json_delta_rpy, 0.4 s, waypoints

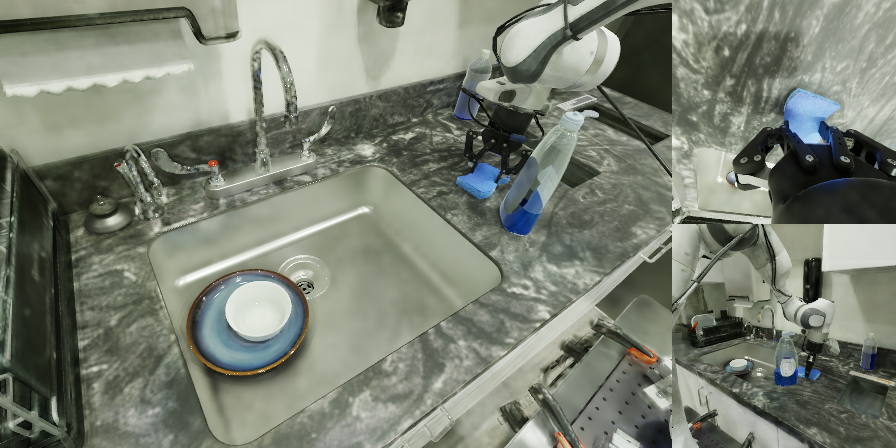R 544 -144 15, -9 19 -98, -94 -33 2, 53. Camera 253 533 479, 54 -47 -70, -60 -80 7

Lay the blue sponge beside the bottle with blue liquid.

{"arm": {"position": {"x": 2.4, "y": -0.2, "z": -3.3}, "rotation": {"roll": 0.2, "pitch": -1.1, "yaw": 0.7}, "grip": 0.23}}
